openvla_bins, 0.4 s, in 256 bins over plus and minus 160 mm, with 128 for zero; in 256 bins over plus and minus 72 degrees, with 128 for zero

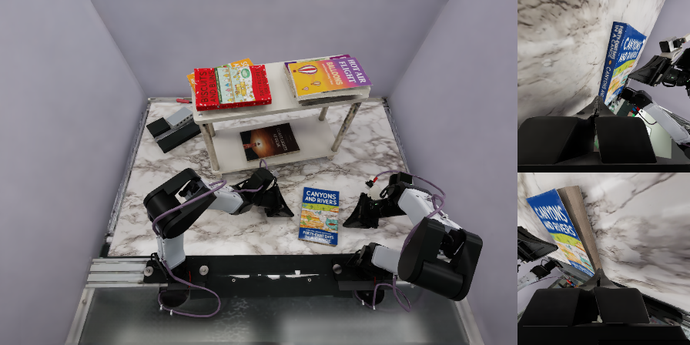R 307 171 834, -51 26 82, 79 51 33, 0. L 112 141 865, 80 21 56, 59 -48 -65, 0. Camera 851, 0 -49 -87

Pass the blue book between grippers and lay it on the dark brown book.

128 128 129 129 128 127 0 128 128 128 128 128 128 1
